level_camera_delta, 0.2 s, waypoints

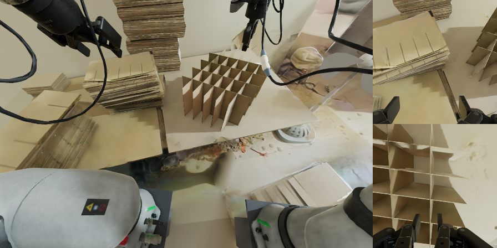R 259 324 648, 0 100 -1, 50 1 87, 29. L -234 183 364, 3 88 48, 99 3 -12, 89. Camera 588, -4 83 56, 100 5 0

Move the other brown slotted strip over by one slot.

R505466495500501498499
